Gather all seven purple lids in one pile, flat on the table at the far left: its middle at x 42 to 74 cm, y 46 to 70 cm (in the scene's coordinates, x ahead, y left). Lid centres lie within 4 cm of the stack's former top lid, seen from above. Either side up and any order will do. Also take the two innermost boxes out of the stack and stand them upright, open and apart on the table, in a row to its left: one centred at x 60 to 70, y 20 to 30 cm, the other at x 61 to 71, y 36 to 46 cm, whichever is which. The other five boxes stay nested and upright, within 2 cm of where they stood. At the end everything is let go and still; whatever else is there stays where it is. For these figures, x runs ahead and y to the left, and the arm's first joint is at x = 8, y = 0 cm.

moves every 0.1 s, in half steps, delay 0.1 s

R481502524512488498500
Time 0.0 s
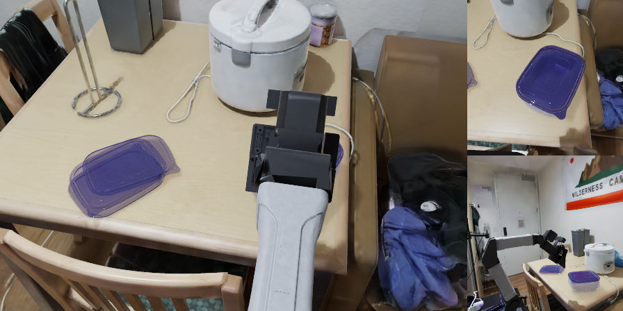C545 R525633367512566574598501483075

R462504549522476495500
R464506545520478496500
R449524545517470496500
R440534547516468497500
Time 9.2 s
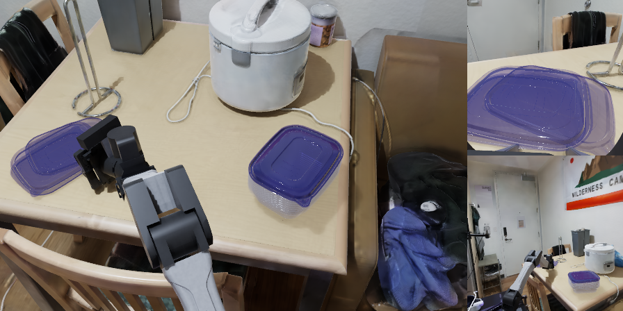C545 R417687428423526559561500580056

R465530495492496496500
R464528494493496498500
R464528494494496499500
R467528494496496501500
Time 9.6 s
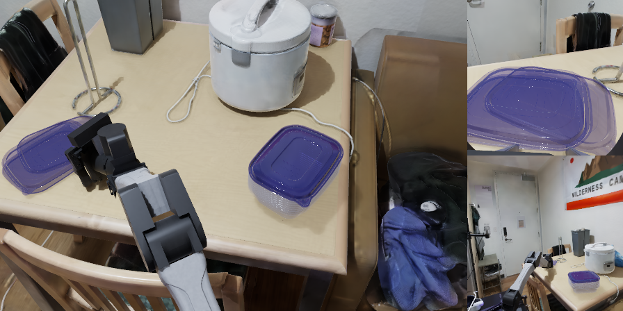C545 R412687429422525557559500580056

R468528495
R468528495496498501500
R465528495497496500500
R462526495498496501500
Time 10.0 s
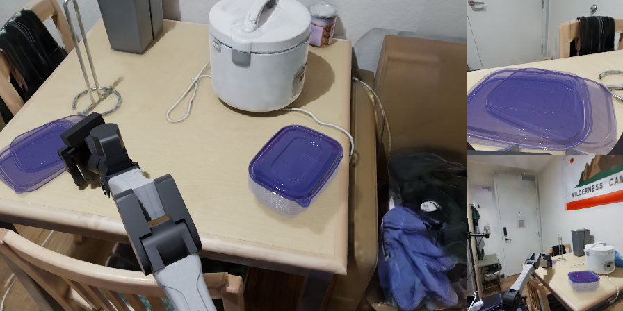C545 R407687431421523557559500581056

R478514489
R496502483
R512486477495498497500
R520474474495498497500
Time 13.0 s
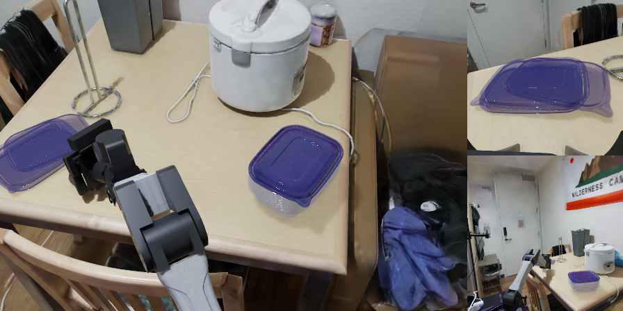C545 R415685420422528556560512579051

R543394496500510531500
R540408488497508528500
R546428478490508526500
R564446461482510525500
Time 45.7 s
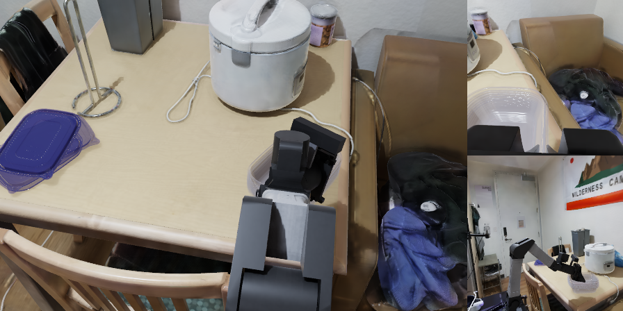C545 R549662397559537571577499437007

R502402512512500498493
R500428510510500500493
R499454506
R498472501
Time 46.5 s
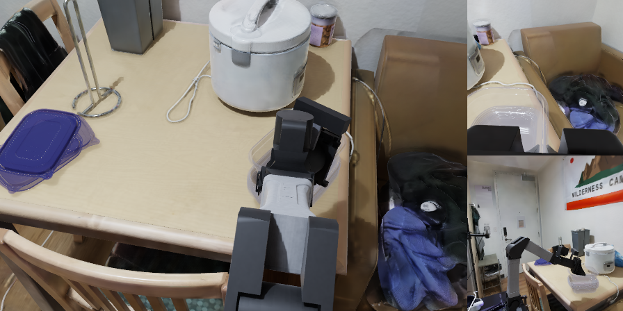C545 R549652398559536572577500437007

R499472506507500499493
R501482504
R501496502
hold
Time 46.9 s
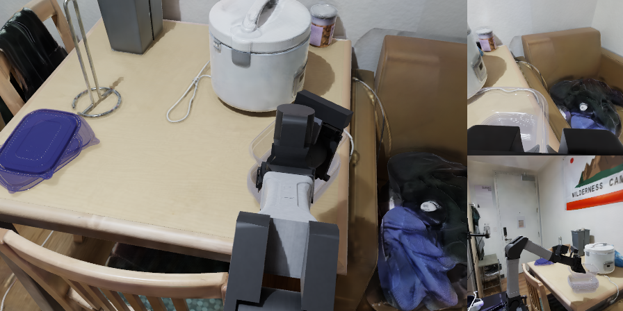C545 R549648398560533573577501437007

R498506501
R498506501
R500504500
R500506500
R500504500
R500504500
R500504500
R500506500
R474504506498504501493
R450502512497508500493
R428502523497506500493
R419504530498502501493
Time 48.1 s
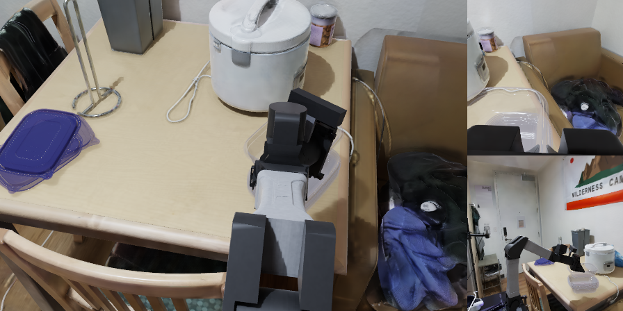C545 R547647399560533573577501436007

R426512529496502501493
R451518516494504499493
R450520518494502499493
R444522520494498499493
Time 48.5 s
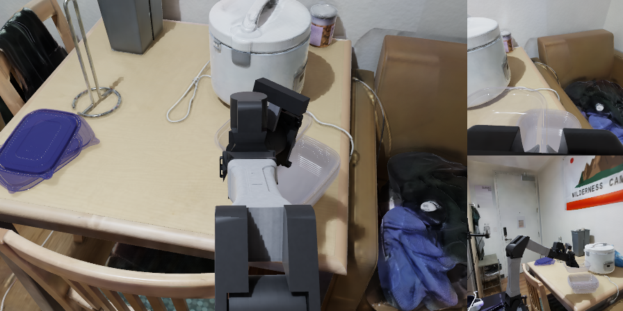C545 R532645405557532576580503440007

R429520527496496498493
R439518524497496500493
R438520522496496498493
R439520524494496499493
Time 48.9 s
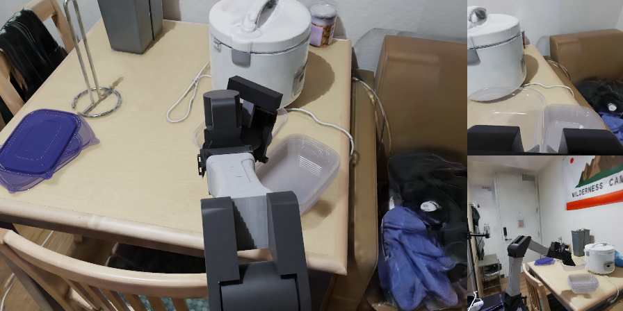C545 R520647410552532579583502444007

R430520529496496498493
R441522522
R438524519494496499493
R440524521493496498493
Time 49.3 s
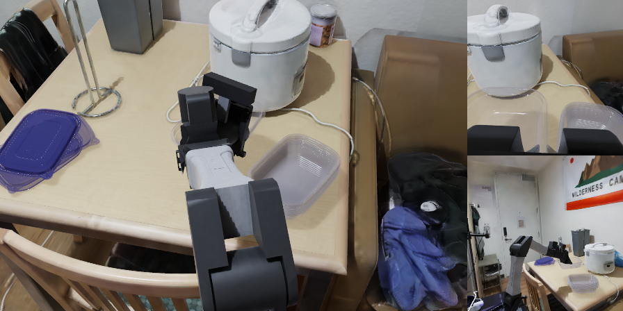C545 R509648414548532582586502449007

R431522526495496497493
R441522520495496497493
R438526519495496497493
R440528521493496498493
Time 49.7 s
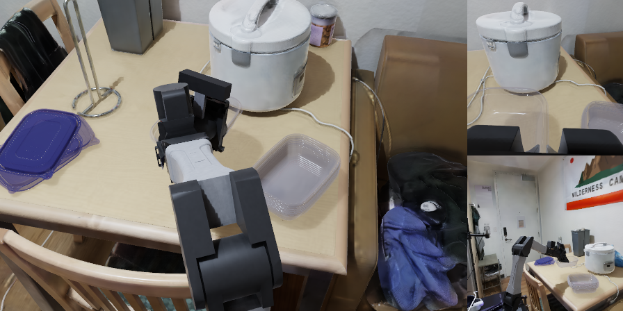C545 R498648418544532584588502453007

R430526529495496497493
R441526520495496497493
R437528518493496495493
R436528519492496496493
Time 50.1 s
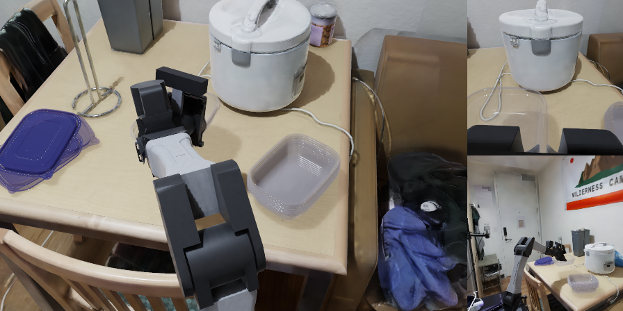C545 R487650423539532586591502458007

R429528527493494495493
R443530518493496495493
R440532515493496495493
R438532519493496495493
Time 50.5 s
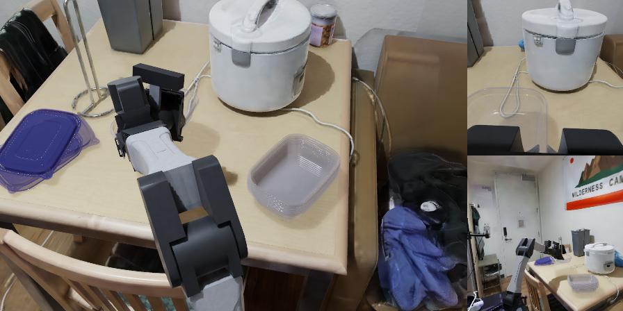C545 R475651427534533588593502463007

R429528527495494497493
R441528520495494497493
R441540520496496498493
R442550524499496498493
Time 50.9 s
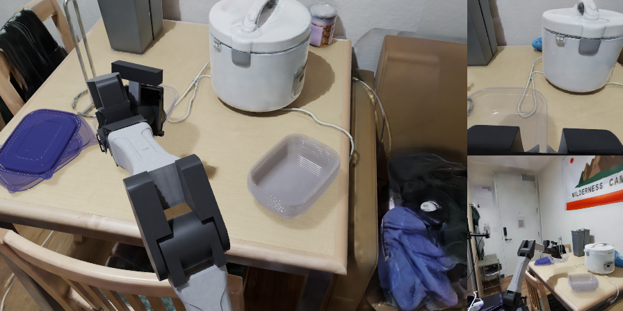C545 R464651432530532590595502468007

R443556528499496498493
R458576521499498498493
R474580516
R487568513503502500493
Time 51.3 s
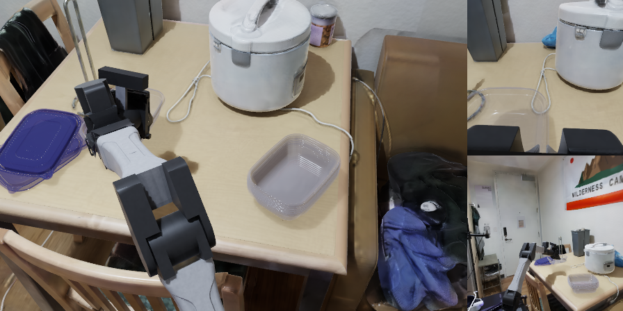C545 R456657435527532591596502471007

R495560512
R496554508503502500493
R501558504
R501564502
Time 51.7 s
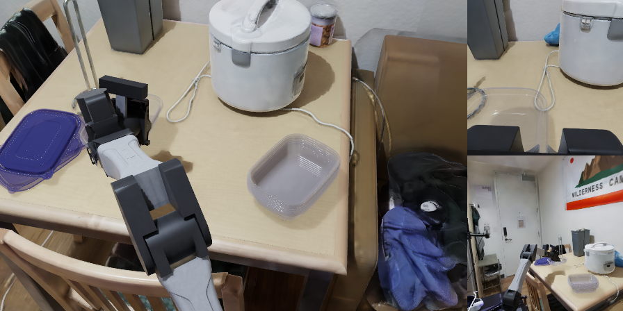C545 R454663437526530591596504471007

R503562497493502495493
R505560496493502495493
R506558495493502495493
R506556492493502495493
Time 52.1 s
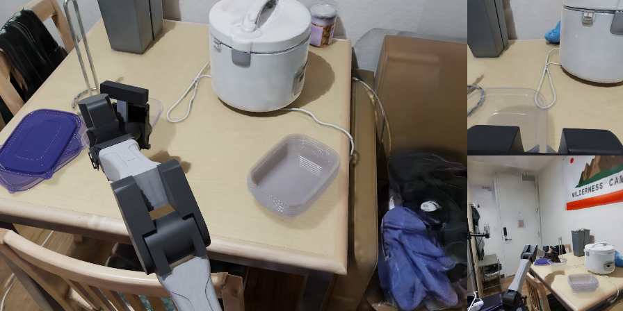C545 R454666438526531591596504471007

R506560492492502494493
R506564492492502494493
R506558492492502494493
R506552492492502494493
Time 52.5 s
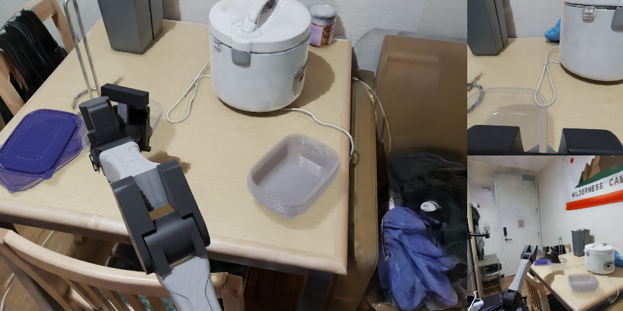C545 R454668438527531591596504471007

R508546494493502495493
R505544493493502495493
R505544493493502495493
R505544493493502495493
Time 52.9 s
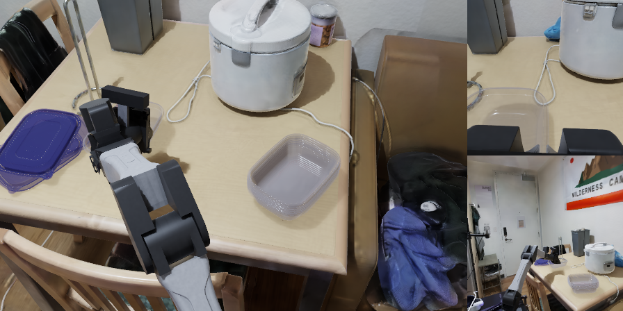C545 R454669438527531591596503471007

R505540493493502495493
R506528495495502497493
R503512497
hold
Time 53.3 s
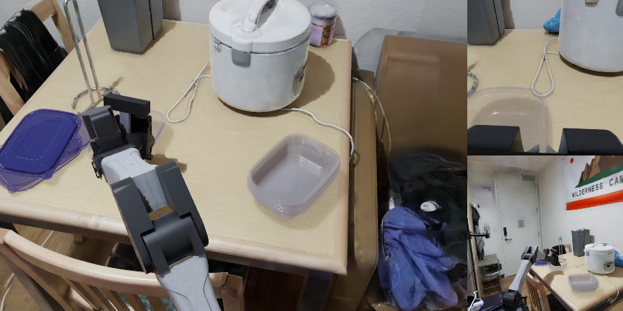C545 R455675437528534590596501470007

hold
R502498499502502499519
R502498499502500499519
R502498499500500500517
hold
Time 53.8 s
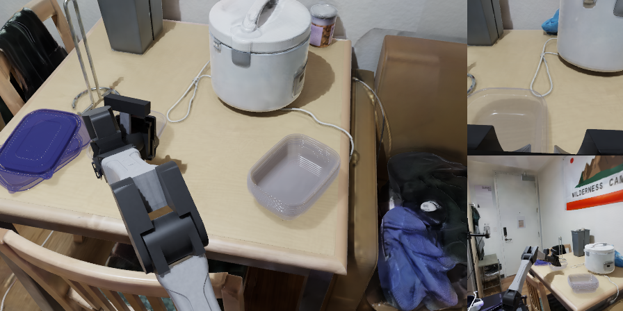C545 R455675437529533590595500470027

R498494501
R497494500
R497494500
R498494501
R500474497499500498500
R502452493496500498500
R516414485500502500500
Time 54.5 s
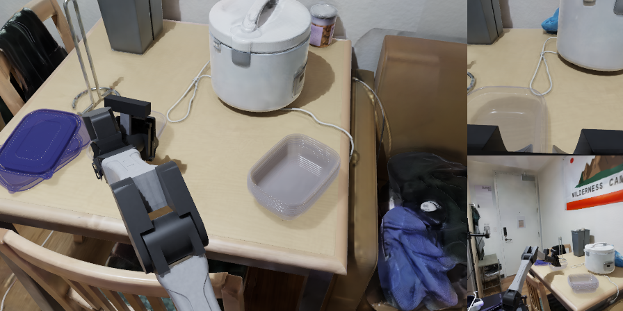C545 R456676436529534589595499470024

R528368477508504504500
R551362471514506507505
R570378466518510509505
R583416466516512507500
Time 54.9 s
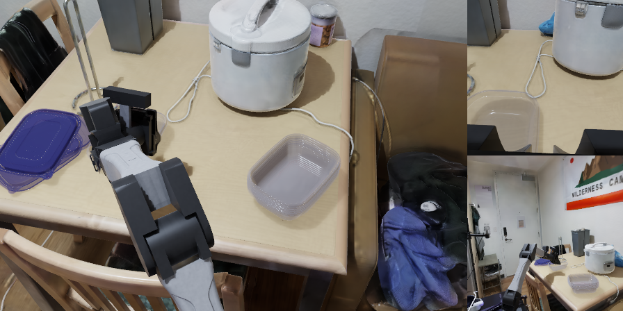C545 R459665431529535589595499469028

R570456479511512504500
R572474477507512502500
R571470473507510502500
R579460464508510504500
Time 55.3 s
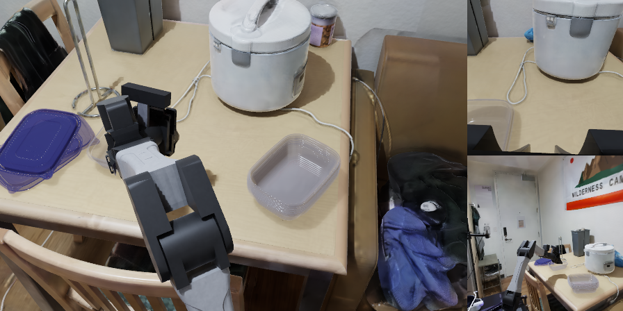C545 R470662426534534588593499464029

R565444475512508505500
R566436480515510506500
R568442476514508504500
R577454465510508502500
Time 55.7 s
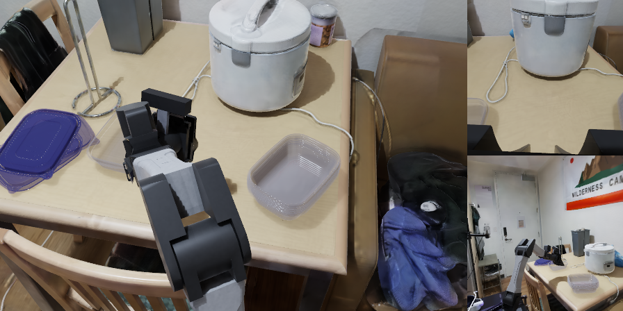C545 R481661420539534586591499459029

R565460472510508502500
R565460475510506502507
R564460474510506502507
R573462463508506501500
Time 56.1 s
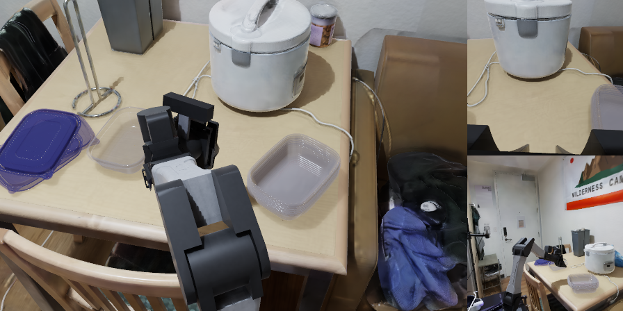C545 R493659414544533584589499454035

R561460473510504502500
R561458473510504502500
R561460473510504502500
R570464466507504502500
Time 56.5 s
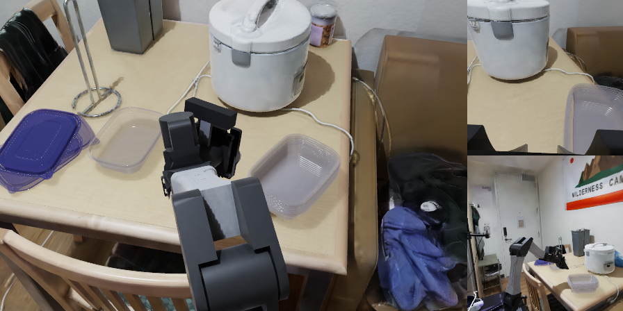C545 R504658408548533582587499450036

R558468473507504502500
R559468475508504501505
R560468472508502501505
R571470463506502501500
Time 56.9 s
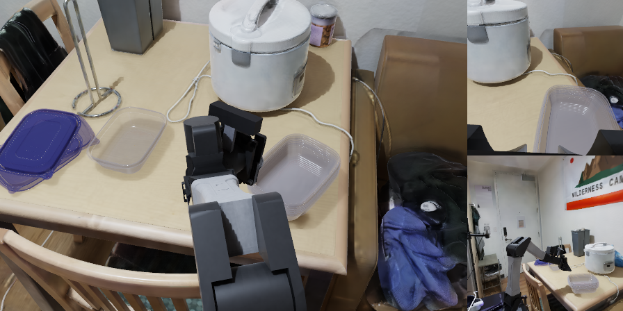C545 R515656403552532579584499446039

R557468472506502501500
R559466475508502501500
R558470473508502501500
R568476463506502501500
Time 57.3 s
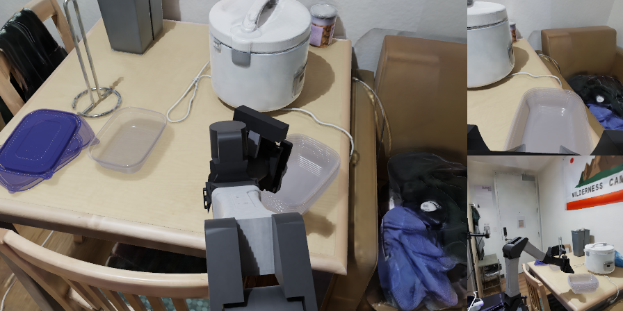C545 R526654397555532577581499442041

R555474473506502501500
R559480483506502501500
R561490492505502503500
R559500493
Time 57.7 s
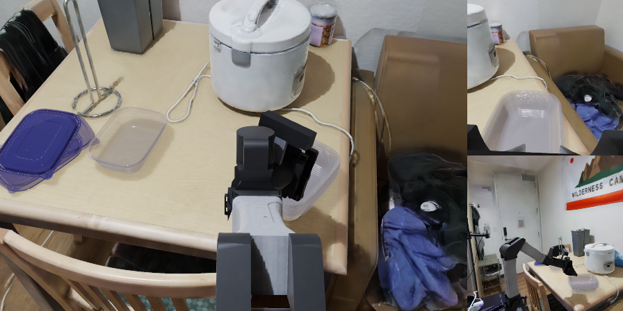C545 R536653393559532574579500438041

R557514510501502504500
R543522527498498504500
R528526537498496504500
R518524537499496506500
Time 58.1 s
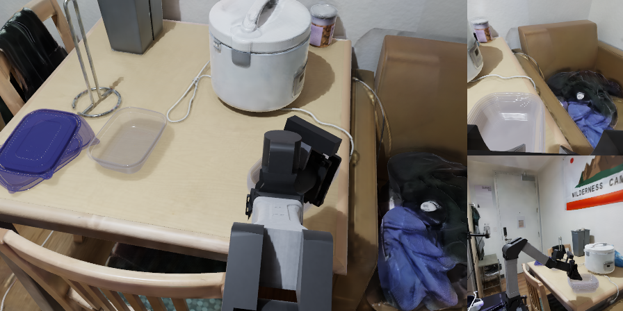C545 R546658392561535571576500435041

R514512533504496505500
R513502531507498502500
R510494528508498501500
R508494522507498502500
